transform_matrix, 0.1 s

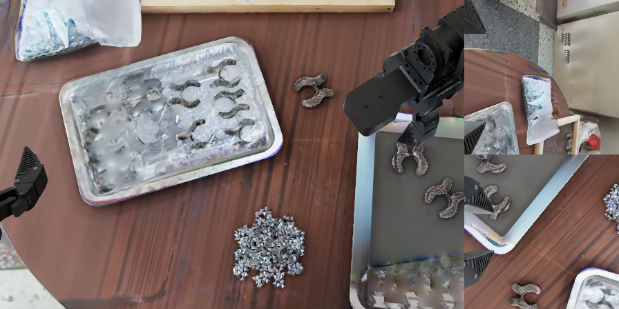R 407 -320 66, 0 1 -100, 95 30 1, 52. L 481 219 129, 79 -16 -59, -17 -98 3, 108. Camera 136 -10 945, 30 -8 -95, -26 -96 0
right matrix: -0.301 0.954 0.003 0.407 0.954 0.301 0.008 -0.320 0.007 0.006 -1.000 0.066; gripper: 0.052
left matrix: 0.584 -0.171 0.793 0.481 -0.073 -0.985 -0.158 0.219 0.808 0.034 -0.588 0.129; gripper: 0.108

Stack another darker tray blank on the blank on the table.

right matrix: -0.373 0.928 0.002 0.347 0.928 0.373 0.001 -0.359 0.000 0.002 -1.000 0.064
